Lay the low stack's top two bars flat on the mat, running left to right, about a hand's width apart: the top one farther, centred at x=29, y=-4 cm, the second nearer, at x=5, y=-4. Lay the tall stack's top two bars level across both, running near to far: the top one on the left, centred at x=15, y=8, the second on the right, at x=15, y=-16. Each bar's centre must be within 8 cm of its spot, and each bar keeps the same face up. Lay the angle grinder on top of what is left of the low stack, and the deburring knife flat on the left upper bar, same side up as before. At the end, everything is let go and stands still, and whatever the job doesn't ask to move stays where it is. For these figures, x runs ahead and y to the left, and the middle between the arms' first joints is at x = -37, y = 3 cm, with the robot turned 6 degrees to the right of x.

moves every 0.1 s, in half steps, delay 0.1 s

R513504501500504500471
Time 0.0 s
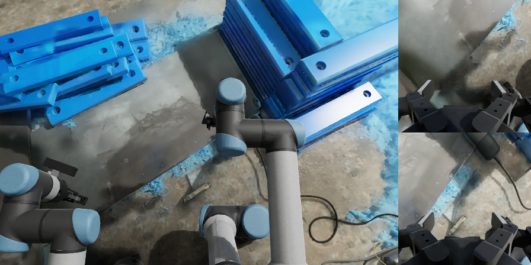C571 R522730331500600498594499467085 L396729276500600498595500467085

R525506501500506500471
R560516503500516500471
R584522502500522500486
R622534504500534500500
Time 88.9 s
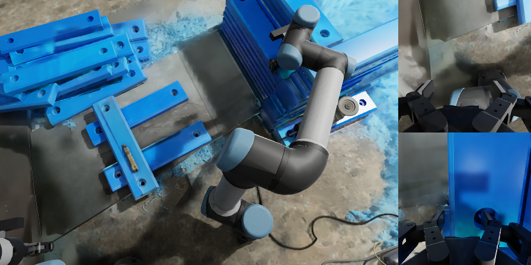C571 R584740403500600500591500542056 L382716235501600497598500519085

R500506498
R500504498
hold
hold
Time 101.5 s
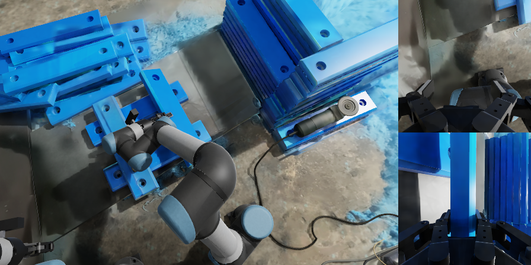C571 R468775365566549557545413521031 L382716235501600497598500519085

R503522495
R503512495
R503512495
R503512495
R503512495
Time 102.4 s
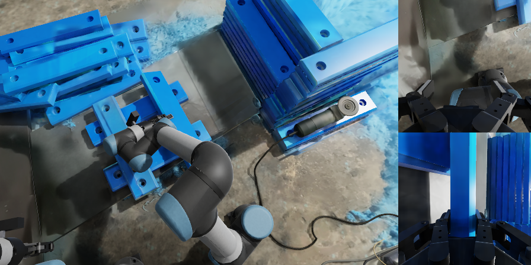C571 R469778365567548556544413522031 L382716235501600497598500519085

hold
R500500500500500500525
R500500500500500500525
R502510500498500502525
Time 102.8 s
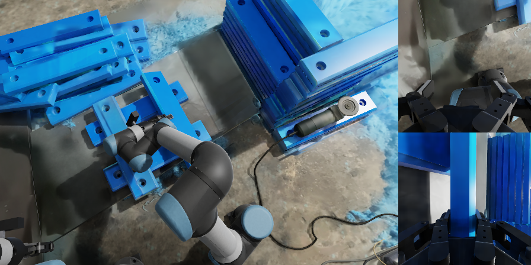C571 R469778365567548556544413522034 L382716235501600497598500519085

R502520502497500505519
R495530495494500510507
R489532488492502512500
R479526478493502514500
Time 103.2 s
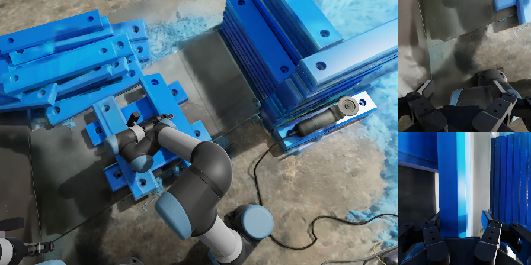C571 R468781364565551556547415523056 L382716235501600497598500519085

R471518472493500514500
R467506470493500514500
R469496472493500514500
R480466482491500516500
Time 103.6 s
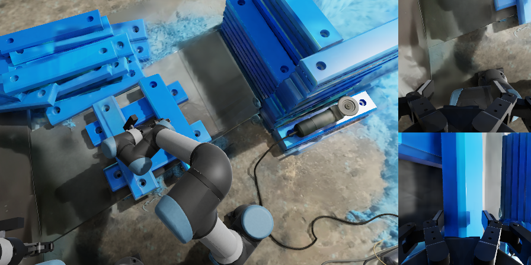C571 R463784360561559553554420527056 L382716235501600497598500519085

R487442488490500519500
R494412491487500525500
R495400489486502528500
R500384480484500530500
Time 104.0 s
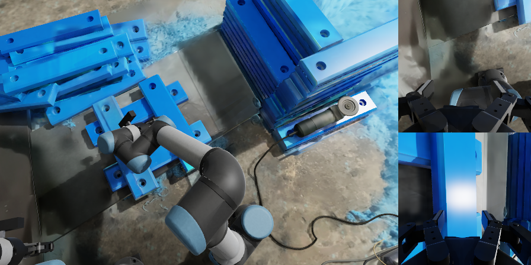C571 R461773357553569549563429532056 L382716235501600497598500519085

R500378471485500532500
R502386465484500530500
R503398467486502528500
R503430475490500519500
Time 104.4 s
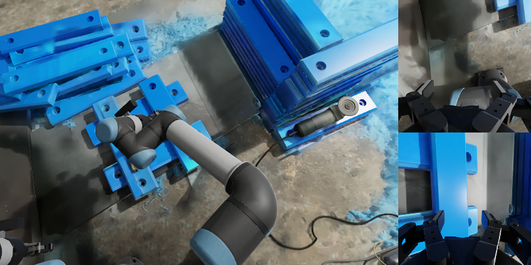C571 R461751352539582542575445537056 L382716235501600497598500519085

R502452483494500511500
R501482494497500505500
R502492498
hold
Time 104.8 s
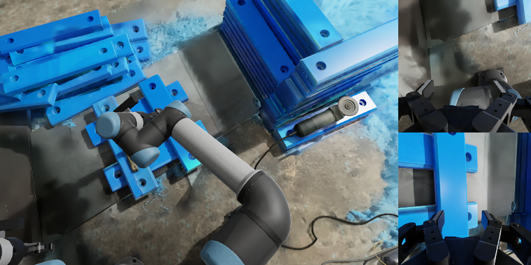C571 R462743349534585540578451539056 L382716235501600497598500519085

hold
hold
hold
hold
hold
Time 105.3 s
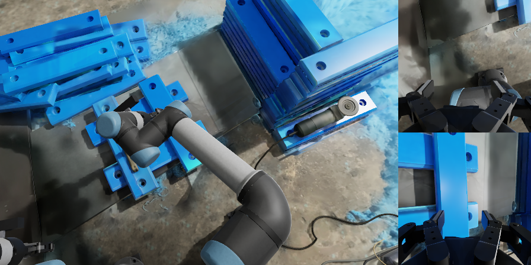C571 R462743349534586539578451539056 L382716235501600497598500519085

hold
hold
hold
hold
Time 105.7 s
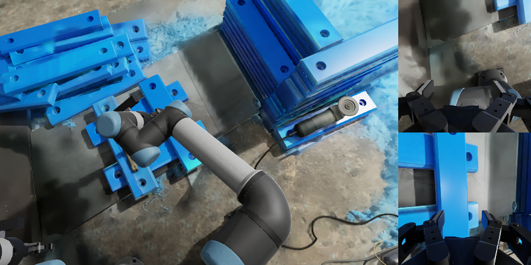C571 R462743349533586539578452539056 L382716235501600497598500519085

hold
hold
hold
hold
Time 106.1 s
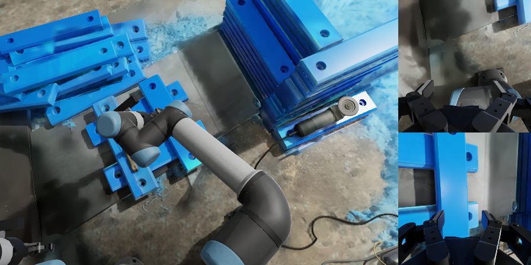C571 R462743349533586539578452539056 L382716235501600497598500519085

hold
hold
hold
hold
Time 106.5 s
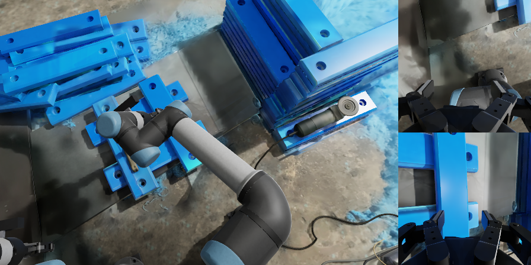C571 R462743349533586539578452539056 L382716235501600497598500519085

done
